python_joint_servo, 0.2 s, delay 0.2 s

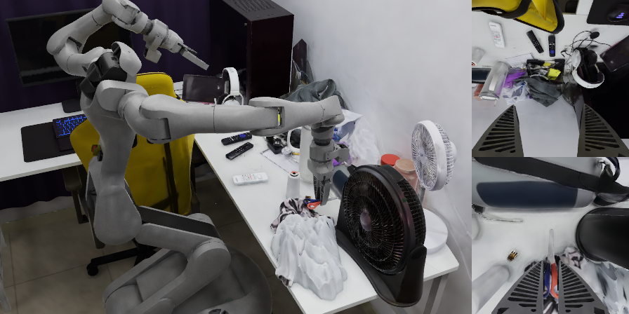R joints 24 -26 -117 -52 160 -59 -51, 590 -212 76, 5 -5 -100, -3 -100 5, 26. L joints 133 59 -110 -149 12 -57 -71, 345 338 419, 78 1 -63, -1 100 0, 118. Camera -242 -1443 1252, 32 76 -56, 92 -38 0
right.servo_j([0.415, -0.458, -2.037, -0.912, 2.791, -1.029, -0.886])
right.gripper.move(0.026)
left.servo_j([2.318, 1.037, -1.919, -2.609, 0.202, -1.001, -1.242])
left.gripper.move(0.118)

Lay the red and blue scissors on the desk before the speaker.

right.servo_j([0.407, -0.334, -1.997, -0.769, 2.195, -1.266, -0.349])
right.gripper.move(0.000)
